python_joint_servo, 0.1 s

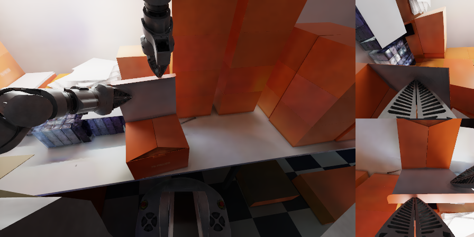R joints 62 -3 -124 -80 6 34 51, 419 101 407, 39 10 -92, -25 97 0, 0. L joints 108 61 -30 -139 -155 -6 39, 383 235 324, 79 -36 -50, 45 -21 87, 0. Base. Head 0 44. Camera -116 25 682, 71 0 -70, 0 -100 -1
right.servo_j([1.078, -0.061, -2.158, -1.391, 0.104, 0.592, 0.891])
right.gripper.move(0.000)
left.servo_j([1.882, 1.068, -0.520, -2.428, -2.708, -0.104, 0.687])
left.gripper.move(0.000)
base.move(0.000, 0.000, 0.000)
head.move(0.000, 0.773)

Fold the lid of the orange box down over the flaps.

right.servo_j([1.061, -0.074, -2.143, -1.408, 0.086, 0.575, 0.903])
